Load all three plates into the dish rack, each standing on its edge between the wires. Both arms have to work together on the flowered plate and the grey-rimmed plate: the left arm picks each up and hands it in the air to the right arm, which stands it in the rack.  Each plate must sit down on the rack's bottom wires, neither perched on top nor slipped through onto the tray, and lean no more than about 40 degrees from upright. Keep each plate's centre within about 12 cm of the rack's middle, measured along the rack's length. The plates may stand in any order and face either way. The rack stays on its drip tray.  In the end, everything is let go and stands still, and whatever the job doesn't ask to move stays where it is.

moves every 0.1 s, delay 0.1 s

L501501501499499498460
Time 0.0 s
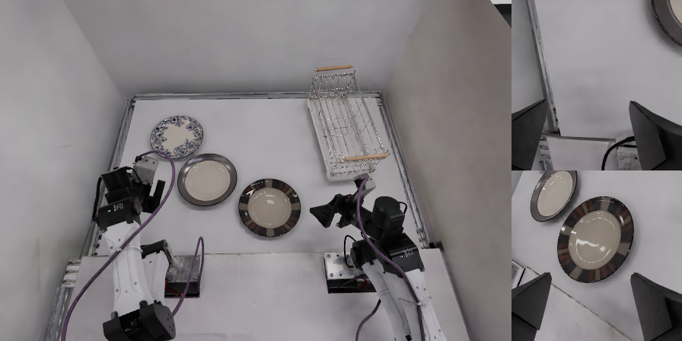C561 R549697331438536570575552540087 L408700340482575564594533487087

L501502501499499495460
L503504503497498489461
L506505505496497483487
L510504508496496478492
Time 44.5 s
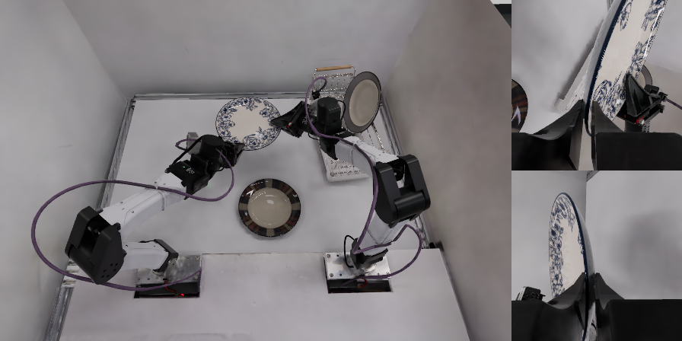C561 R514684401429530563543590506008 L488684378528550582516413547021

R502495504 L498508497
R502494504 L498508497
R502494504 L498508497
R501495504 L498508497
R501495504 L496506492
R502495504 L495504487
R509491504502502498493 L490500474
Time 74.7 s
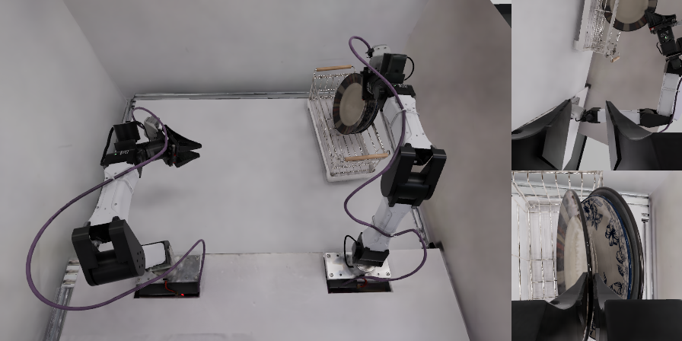C561 R594677431503556583599486505006 L456677369575538554529408524036

R500500500500500500494
R500500500
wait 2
R500500499500500500522
R500499499500500500522
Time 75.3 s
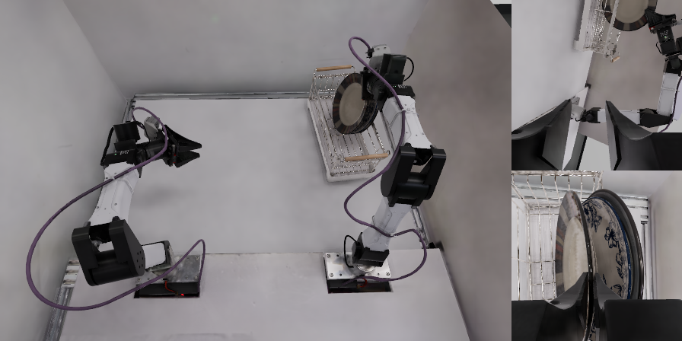C561 R594677432503555583599486505007 L456677369575538554529408524036

R500500499500500500520
R498507495496499501500
R498512493495499501500
R498512492495499501500
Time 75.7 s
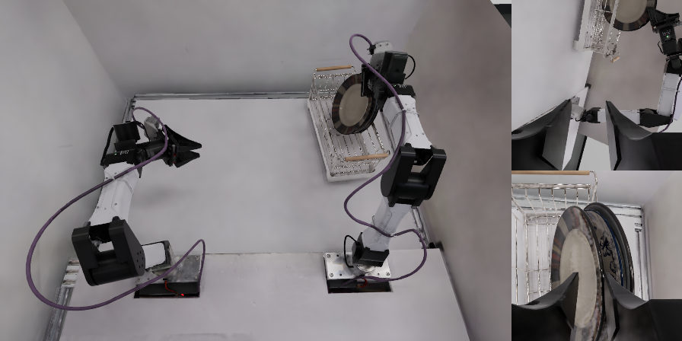C561 R595674434505551586599484503027 L456677369575538554529408524036

R498512492495499501500
R497509492495499501500
R497505491495499501500
R496496490495499501500
R494487488495499501500
R493476487496499501500
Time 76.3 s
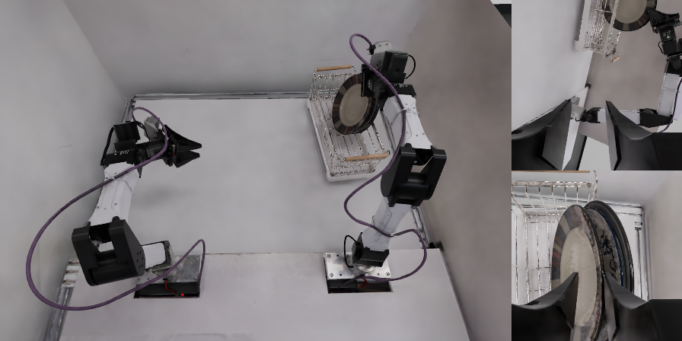C561 R595674433505552585599484504028 L456677369575538554529408524036

R492469488
R484470487
R477474485
R471483477500501502500
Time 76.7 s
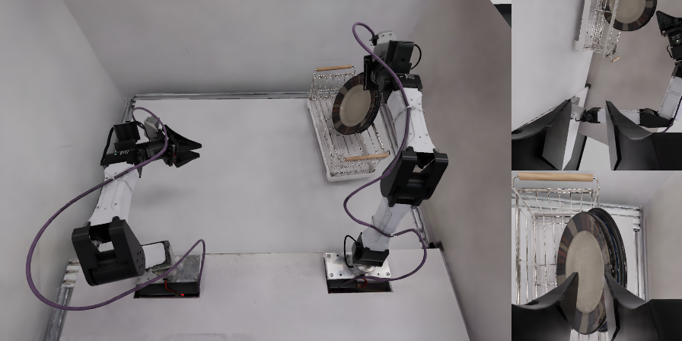C561 R592664431503553585599484506028 L456677369575538554529408524036

R471487472503502502500
R480490474504504501500
R489492476507506501500
R496494484509507501500
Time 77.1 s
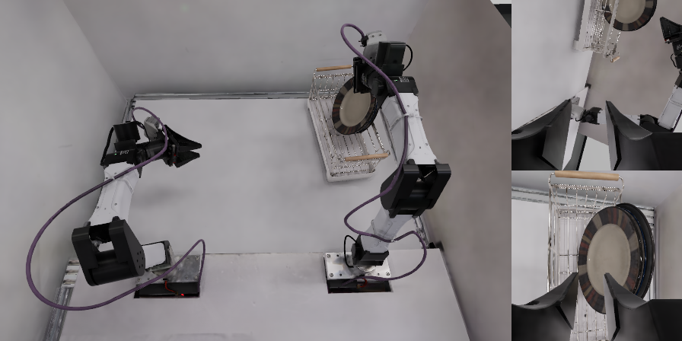C561 R581659422498551586598486510028 L456677369575538554529408524036

R499502487508507501500
R500501490508506501500
R501497494508505501500
R502498496507505501500
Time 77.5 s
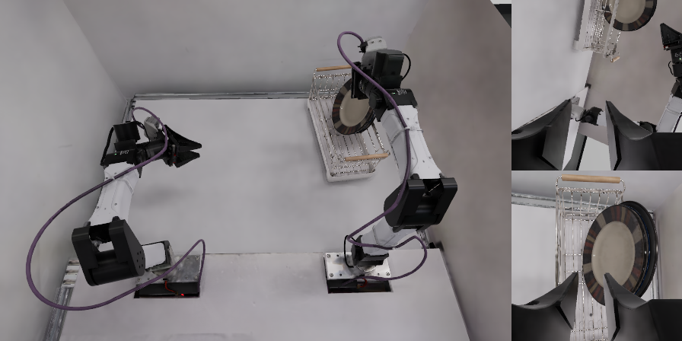C561 R578657417499546589599486508028 L456677369575538554529408524036

R502498496506505501500
R502501496505505501500
R502503495505505501500
R503503495505505501500
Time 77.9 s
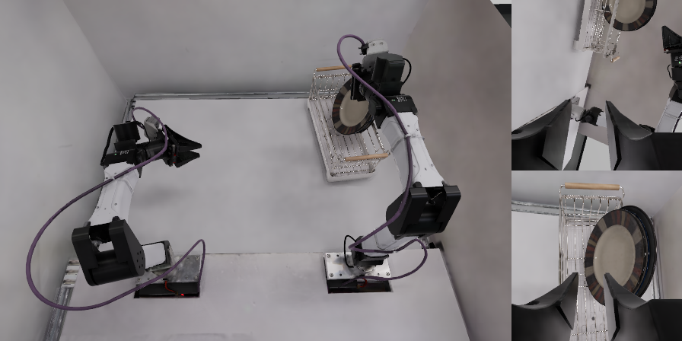C561 R577655415499540591599487507028 L456677369575538554529408524036

R504504497504505501500
R505503500502505501500
R505504502501505500500
R505507502500505500500
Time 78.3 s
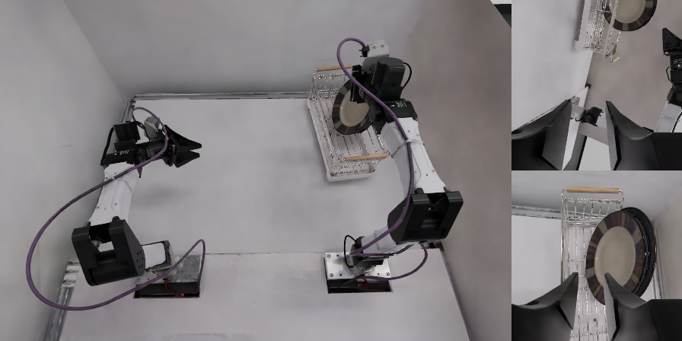C561 R576654413499537593599487507028 L456677369575538554529408524036

R505507502500504500500
R506507502500504500500
R505508502500504500500
R504507501500503500500
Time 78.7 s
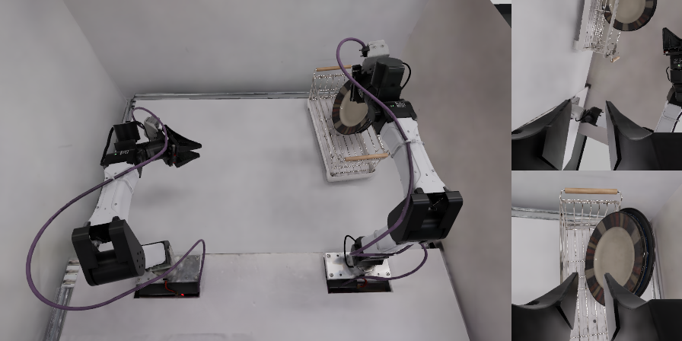C561 R577655413500537593599487505028 L456677369575538554529408524036

R503504501
hold
hold
hold
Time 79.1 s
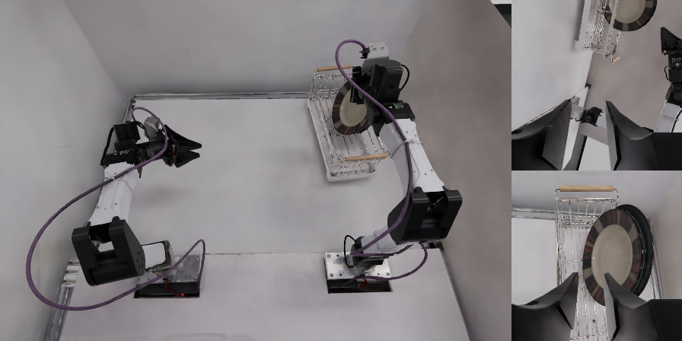C561 R578656414503537593599487502028 L456677369575538554529408524036

hold
hold
hold
hold
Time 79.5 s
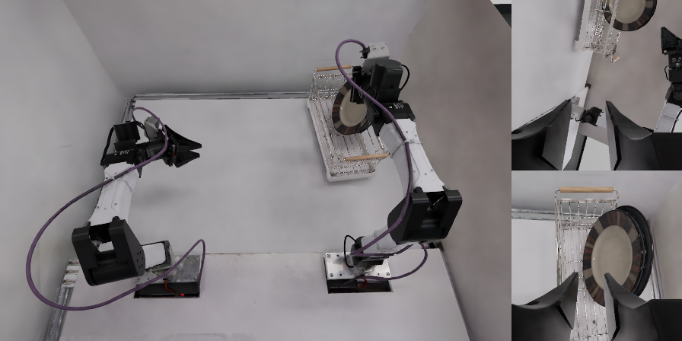C561 R578656414503536593599487502028 L456677369575538554529408524036

hold
hold
hold
hold
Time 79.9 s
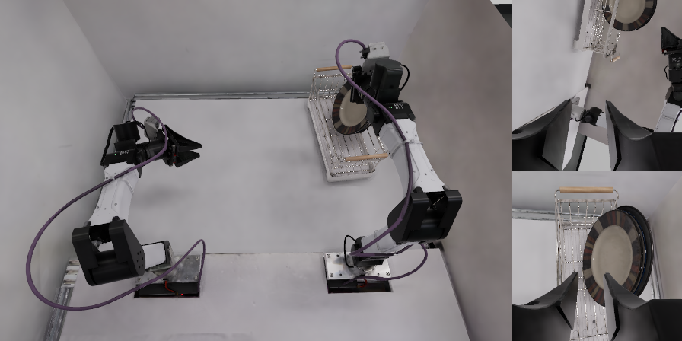C561 R578656414503536593599487502028 L456677369575538554529408524036

hold
hold
hold
hold
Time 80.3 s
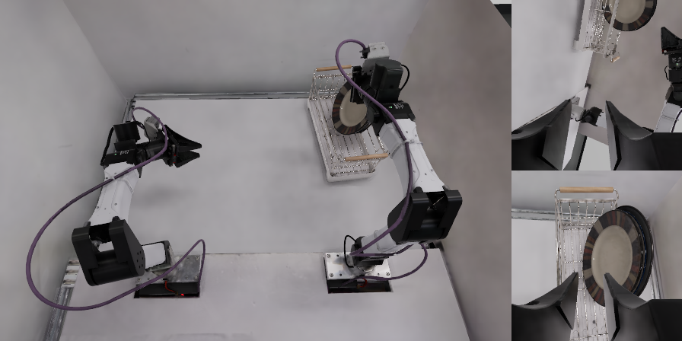C561 R578656414503536593599487502028 L456677369575538554529408524036

done
